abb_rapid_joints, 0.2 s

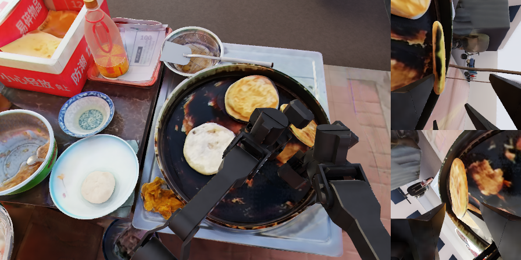R joints -6 78 54 -20 16 130, 376 -333 157, 66 -33 -67, -34 66 -67, 53. L joints -49 147 131 -3 13 -86, 438 -319 163, 43 -85 -31, 15 -28 95, 86. Camera 152 -3 753, 46 -6 -89, -13 -99 0
T_ROB_R: MoveAbsJ [-5.9,77.9,54.2,-20.4,15.5,130.3], vmax, fine, tool0;
T_ROB_R: g_MoveTo 53.0;
T_ROB_L: MoveAbsJ [-49.1,147.1,130.7,-2.5,13.1,-86.0], vmax, fine, tool0;
T_ROB_L: g_MoveTo 86.0;

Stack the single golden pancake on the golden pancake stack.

T_ROB_R: MoveAbsJ [-7.4,80.4,53.6,-16.6,13.8,129.1], vmax, fine, tool0;
T_ROB_R: g_MoveTo 53.9;
